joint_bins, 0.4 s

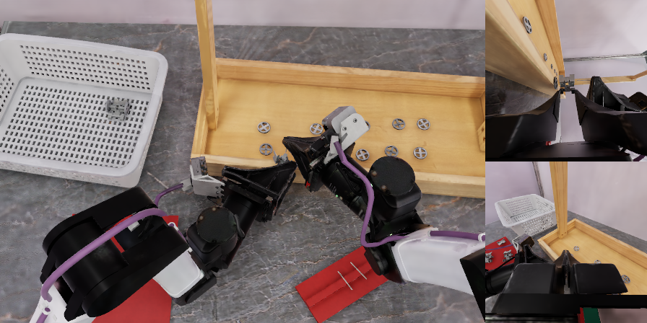R joints 24 99 34 64 -18 -2, 390 -66 143, 74 68 -1, 68 -74 0, 0. L joints -49 130 46 84 -23 -89, 368 -63 78, 90 -44 -2, 1 -2 100, 31. Camera -23 -3 841, 47 2 -88, 3 -100 0

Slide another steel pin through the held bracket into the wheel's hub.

129 130 126 132 128 129 0 128 128 128 128 128 128 0
